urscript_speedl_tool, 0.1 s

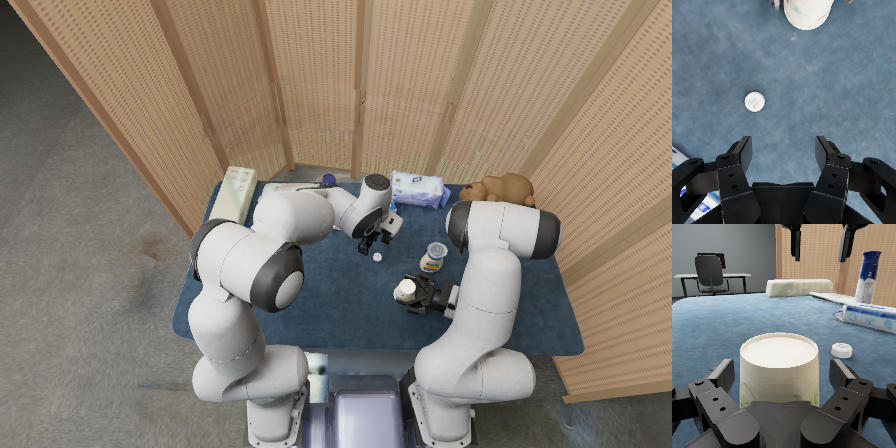R 204 1122 448, -90 14 42, 42 0 91, 85. L 90 1017 562, -1 100 -2, -51 -2 -86, 56. Camera 1174, -2 84 54, 100 2 0

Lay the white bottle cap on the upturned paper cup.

speedl(in_tool([0.007, 0.000, -0.101, 0.00, 0.00, 0.00]), a=5) # right
rq_move(0) # right
speedl(in_tool([0.035, -0.047, 0.121, 0.00, 0.00, 0.00]), a=5) # left
rq_move(86) # left
